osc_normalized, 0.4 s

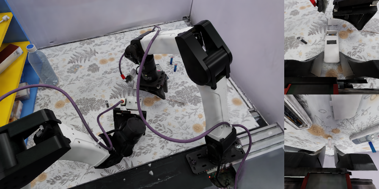R 290 -219 32, -14 -17 -98, 79 -61 0, 31. L 227 -72 22, 85 -38 -37, -41 -91 0, 55. Camera -137 3 702, 55 -17 -82, -31 -95 0

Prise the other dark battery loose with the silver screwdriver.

[-0.001, 0.000, -0.045, 0.000, 0.000, 0.000, 0.29, 0.000, 0.000, 0.000, 0.000, 0.000, 0.000, 0.05]
